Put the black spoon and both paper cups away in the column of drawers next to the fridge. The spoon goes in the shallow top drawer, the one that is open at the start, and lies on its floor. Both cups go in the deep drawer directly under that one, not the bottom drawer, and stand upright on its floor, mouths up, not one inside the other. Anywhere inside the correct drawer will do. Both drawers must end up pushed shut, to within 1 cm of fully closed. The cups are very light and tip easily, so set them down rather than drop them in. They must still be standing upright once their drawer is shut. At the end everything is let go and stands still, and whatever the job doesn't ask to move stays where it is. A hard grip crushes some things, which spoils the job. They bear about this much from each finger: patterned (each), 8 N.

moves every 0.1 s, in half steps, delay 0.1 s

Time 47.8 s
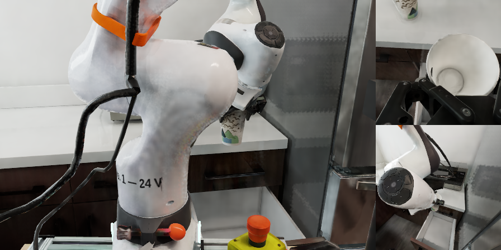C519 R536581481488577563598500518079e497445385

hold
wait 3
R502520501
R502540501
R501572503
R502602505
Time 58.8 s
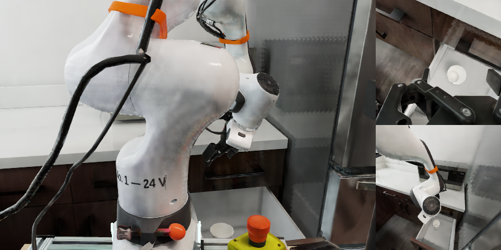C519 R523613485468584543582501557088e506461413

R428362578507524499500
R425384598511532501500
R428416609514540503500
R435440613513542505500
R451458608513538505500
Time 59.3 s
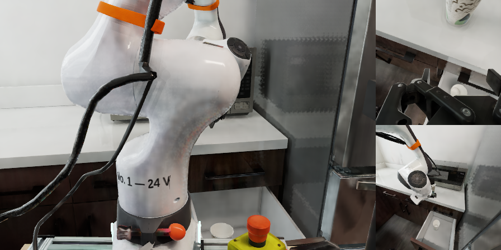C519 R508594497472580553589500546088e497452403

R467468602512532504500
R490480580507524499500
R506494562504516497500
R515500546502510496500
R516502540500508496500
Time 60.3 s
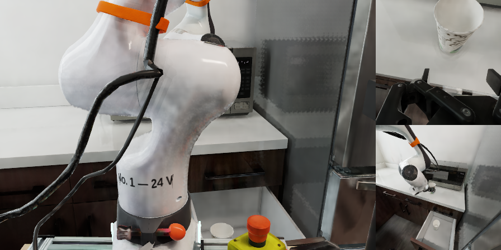C519 R502589510480576561595500531088e493454406

R503498508
hold
R502496496
R500496496
R497496496
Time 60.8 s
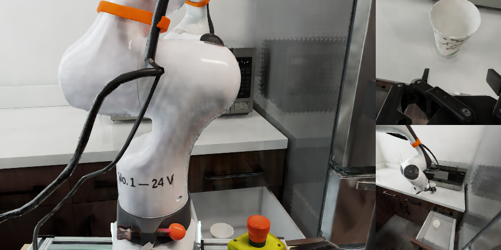C519 R503590512481577562595499530088e493455408

R496496495
R496496495
R497496496
R497496496
R498496495
R498496495
R498496495
R498496495
R498496495
R497496496
R499498497
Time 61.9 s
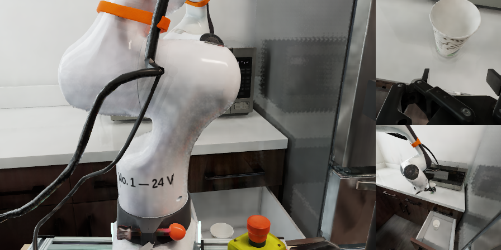C519 R502589511481577562595500530088e493454408

hold
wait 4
R494510517
R490518533
R483532554
R481544576
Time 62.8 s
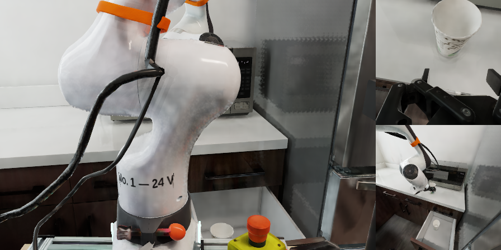C519 R501589512480576562595500531088e493455409

R479552593
R482556601
R485550598
R489544591
R492536577496504495500
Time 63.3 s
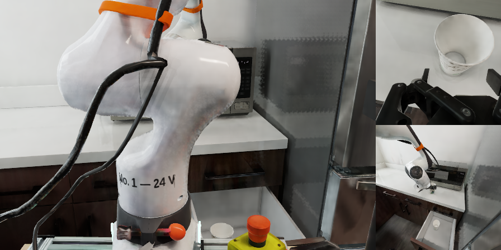C519 R496593525479575563595501531088e492461417

R494530564496502495500
R499526546496502495500
R503524533
R507524522
R507522517
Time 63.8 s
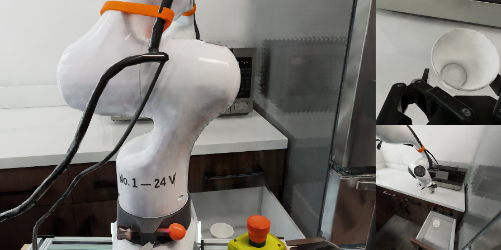C519 R495594532479575562595501531088e492465421

R506522514
R507522513
R505520512
R504516509
R504510506
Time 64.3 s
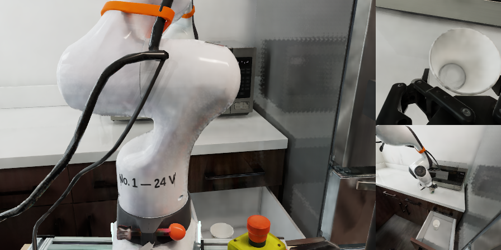C519 R495596533480577561595500531088e492466423

R503502504
R502496501
R503494499
R502494496
R500496496
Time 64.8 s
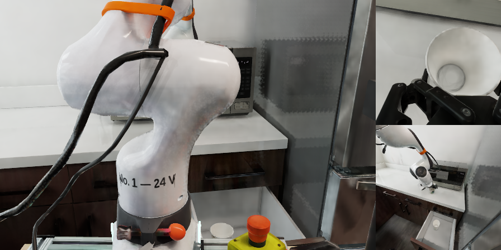C519 R496597534481577561595500530088e492468424

R498496495
R496496495
R497496496
R498496495
R498496495
R500496496
R500496496
R500496496
R498496495
R498498495
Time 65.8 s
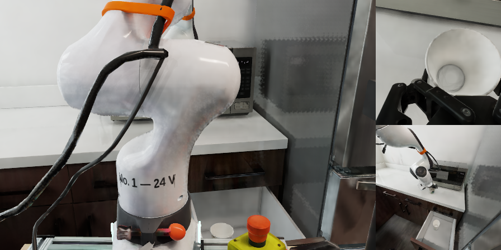C519 R496597534481577561595500530088e492468424

R498500495
hold
hold
hold
hold
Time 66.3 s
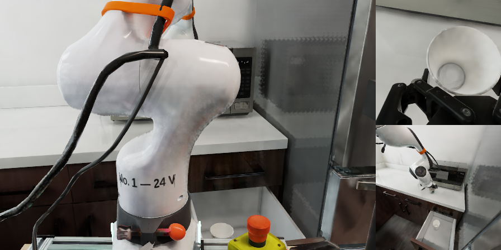C519 R495597533481577561595500530088e492467424

hold
R499500502502500501492
R499500502502500501492
R499500502502500501493
hold
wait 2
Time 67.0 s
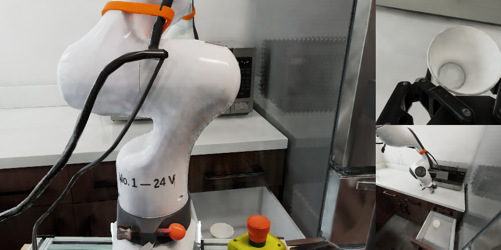C519 R495597533481577561595500530079e492467424

hold
hold
hold
hold
R498492508
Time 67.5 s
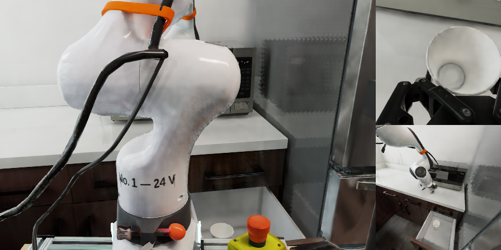C519 R495597533481576562595500530079e492467423

R495484513
R496474516
R495468518
R495464513
R495464509
R501454498
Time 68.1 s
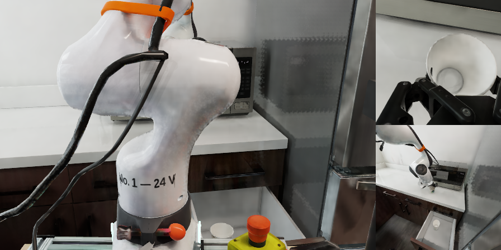C519 R495591536480575563595500531079e492465421

R506446488496504500500
R534444464494508499500
R558442444496512500500
R593460420496516498500
R615476404496518498500
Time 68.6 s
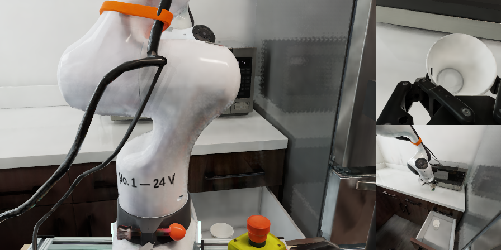C519 R501582533481576563596500528079e493460415

R626490394496518498500
R627496392497516501500
R625498393499516502500
R621496396501514503500
R620494398502514501500
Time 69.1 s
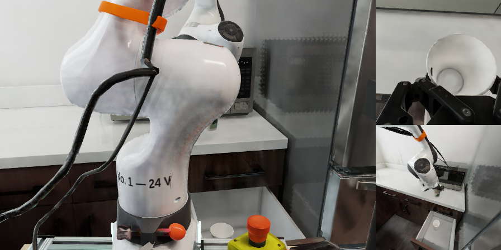C519 R526583514490577563599500516079e498454406

R618492401502514501500
R618492401502516501500
R617492403502516501500
R612492409501514498500
R607492415501512498500
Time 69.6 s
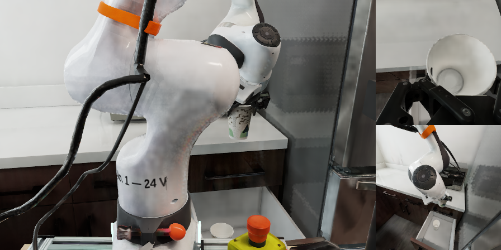C519 R547583497496577564600501505079e502451399

R588494430501508498500
R573494441500506500500
R545494465
R523494481
R507494495
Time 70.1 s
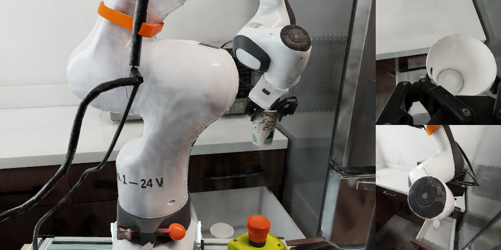C519 R562583485501576565600501498079e505450395

R501494498
R503496499
R503496499
R503496499
R503496499
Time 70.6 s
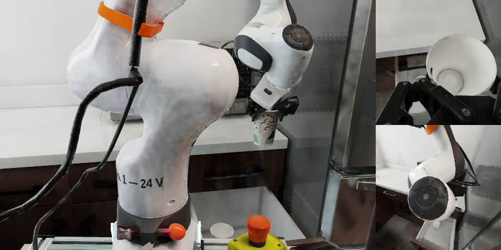C519 R562583485500576565600500499079e505450394

hold
hold
hold
hold
hold
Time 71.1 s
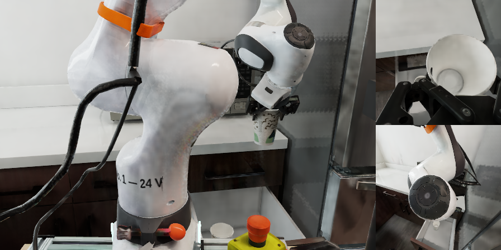C519 R563582485500576565600501499079e505449394

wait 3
R502524501
R502546501
R502584501498500499500
R504618505
R506650510496498498500
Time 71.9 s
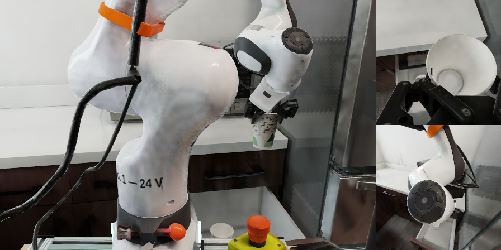C519 R561586483500577564600501498079e506451396

R513670518
R520682522
R526688524498498495500
R529690522496498494500
R532690521497500492500
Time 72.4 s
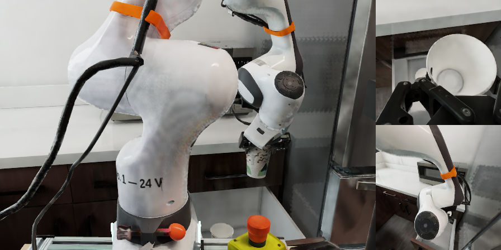C519 R559615483498578563600503499079e515465414

R531690523497500492500
R529692522497500492500
R527692527495498493500
R525692531493498492500
R521684538491498491500
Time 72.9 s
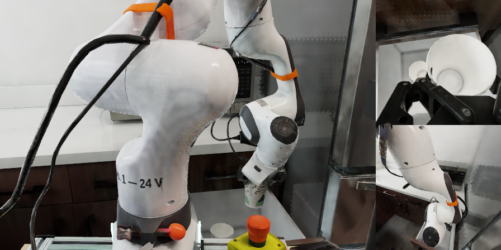C519 R560644485498579561600504498079e522487428

R516674542491496491500
R512658542491496491500
R512646538489498490500
R514636530488500492500
R511632526488500494500
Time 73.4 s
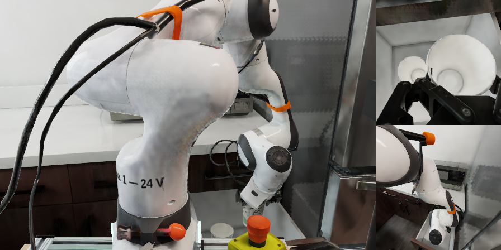C519 R560667492498581559600503500079e524509436

R510632521488502494500
R508634515488500494500
R506636510490500493500
R504636505492498494500
R504632500492498494500
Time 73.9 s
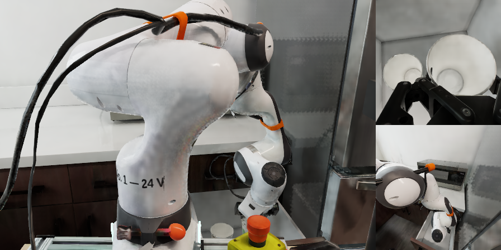C519 R561682496498582557600503499079e523525438

R504628497492498494500
R503618495492498494500
R503610495494498495500
R501598489494498495500
R501588485494498495500
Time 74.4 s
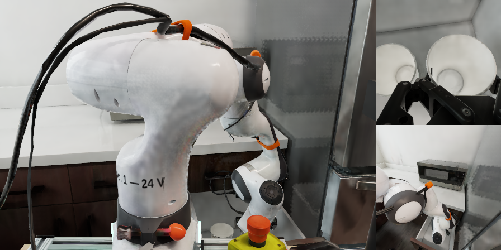C519 R561697497499582557600503499079e522541437

R503574477494498495500
R503562472494498495500
R505550473494498495500
R506540476494498495500
R504534479494498495500
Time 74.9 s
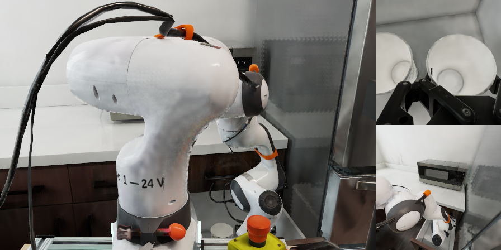C519 R561704496499582557600503498079e522549435

R504530479494498495500
R501530480494498495500
R498528481494496495500
R497522487496496495500
R498514495
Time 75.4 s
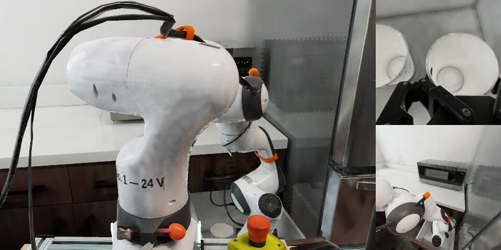C519 R562708493500584555600501498079e521552434

R497504501
R500498504
R501494503
R500496500
R499496497
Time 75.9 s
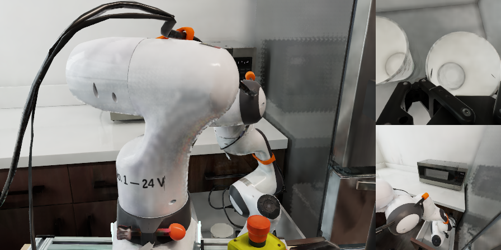C519 R561709494500584554600500500079e520554434

R500496496
R499498497
R499498497
R499498497
R499498497
R499498497
R499498497
R499496497
hold
R500496500
R500496500
R500496500
R500496500502500501509
R501496503502500501509
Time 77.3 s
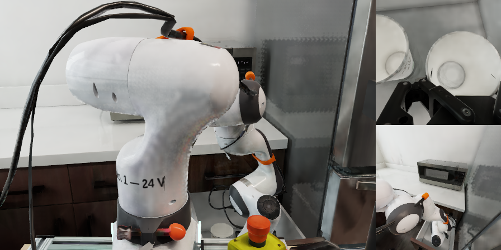C519 R561709493500584554600500499080e520553434

R501496503502500501507
R501496503
hold
hold
R496500503
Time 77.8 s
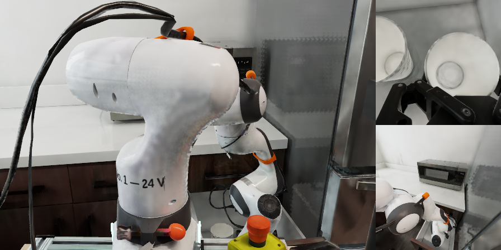C519 R562708493501584554600500499088e521553434

R495500502
R496500503
R496500503
R497484492
R498468481
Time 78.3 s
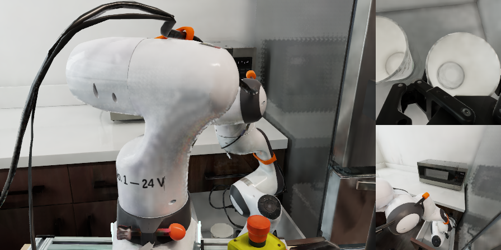C519 R561708493500584554600500500088e521551434

R499446468
R500430460
R500414460
R496406464
R493400474
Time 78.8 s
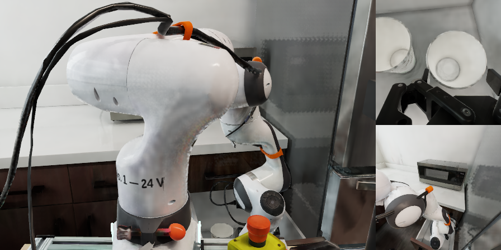C519 R562699488501584555600500500088e523540436

R491398482
R493398487
R494400490
R495402488497498501500
R495404484
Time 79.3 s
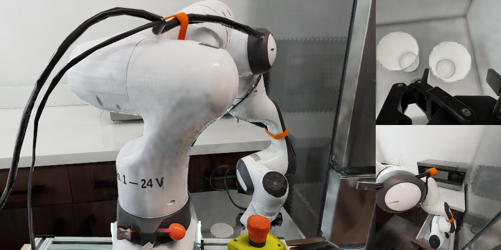C519 R562682486501584554600500499088e525522437

R495396479495494502500
R494388477493492501500
R497384476491492500500
R498382477488492501500
R500392478488494501500
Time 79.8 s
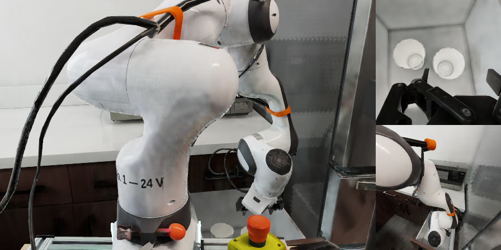C519 R560666483498585553600499504088e524506436

R501404480488496501500
R503434486491500500500
R507462490493502501500
R510484494494504499500
R513498496494504499500
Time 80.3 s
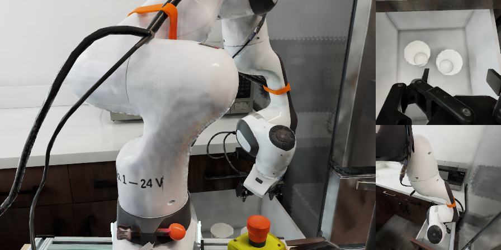C519 R559652481496586551600500508088e522492432

R516500499494504499500
R518500505496504500500
R517500506
R515498510
R512500511
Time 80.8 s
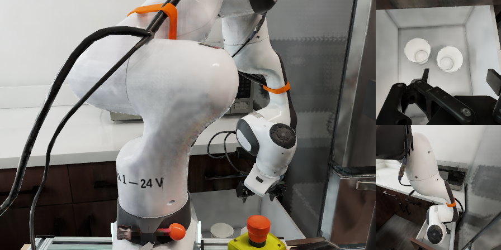C519 R559652479496587549600501507088e522492432

R507502508
R503504504
R500506500
R499506497
R499506497
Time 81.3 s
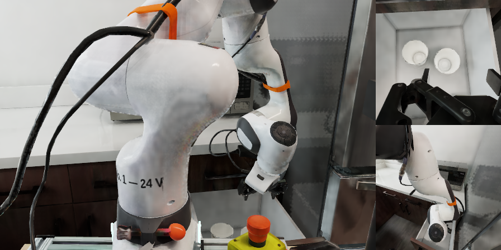C519 R560651480497587549600500506088e523492432

R499506497
R499506497
R499506497
R500506500
hold
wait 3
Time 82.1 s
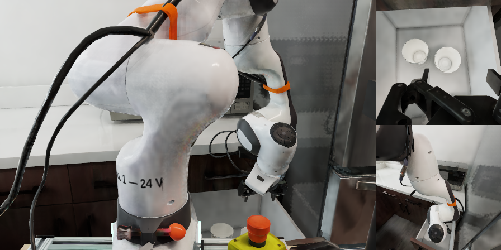C519 R560652480497587549600500506088e523492432

hold
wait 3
R499496475496498500500
R501492451493498501500
R501486415487496503500
R500478386485496503500
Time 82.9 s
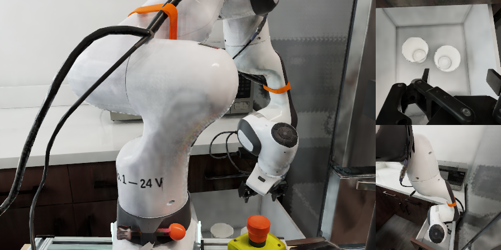C519 R561653477496589546600501508088e524492431

R501466363482496504500
R499454353479498505500
R496446350479498505500
R492442350479496505500
R490448349479496505500
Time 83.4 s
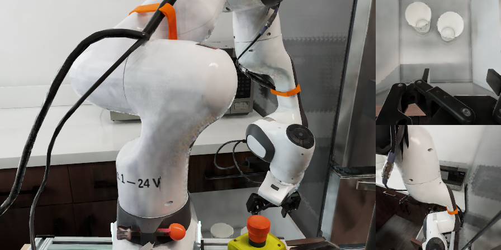C519 R563653455492593535599504511088e527488427

R487456350481496506500
R487498372484498505500
R487538394487498504500
R488576435492498503500
R491608466
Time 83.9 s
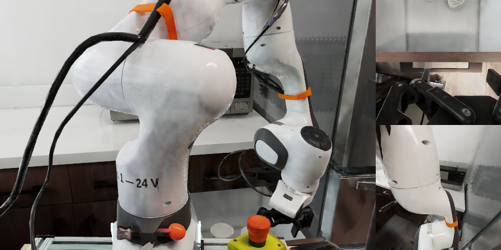C519 R562653431489596524599508513088e530486424

R497616489
R503616504
R505596507
R509576509
R508546520506500496500
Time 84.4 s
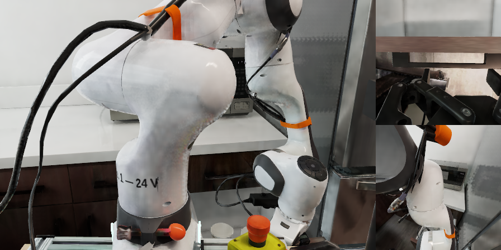C519 R560671427487597521599510513088e534501429

R507524530510502498500
R505508539511502497500
R503498542512502499500
R499496546513500497500
R494496551514500498500
